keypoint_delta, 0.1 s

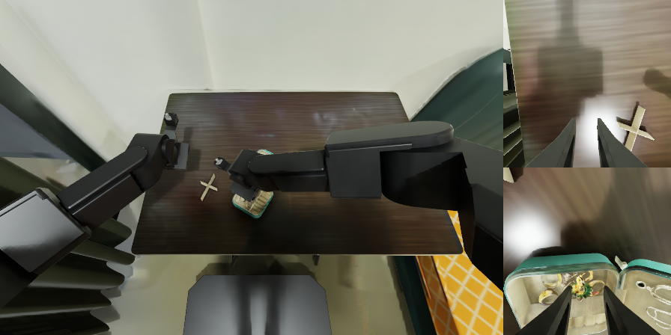R 2 607 275, 9 99 13, 51 -16 84, 33. L -208 549 337, 2 93 37, 100 0 -8, 21. Base. Camera 637, 0 87 50, 100 0 0

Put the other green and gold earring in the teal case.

R500499500502500503498501495 L500500500504500500496500500 B500500500
